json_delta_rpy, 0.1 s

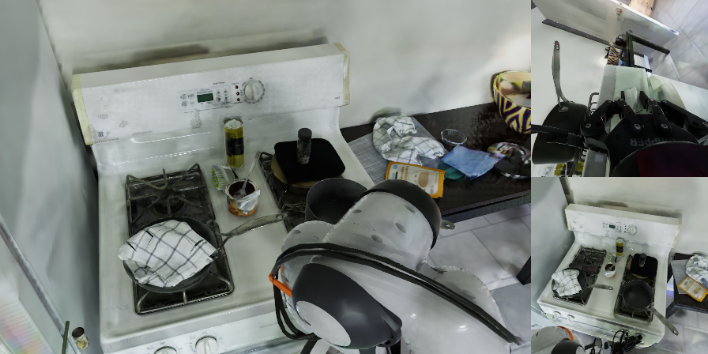R 338 -108 111, 56 -82 -12, -28 -5 -96, 38. Camera -103 363 1039, 69 -25 -68, -33 -94 1

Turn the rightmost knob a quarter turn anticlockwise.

{}
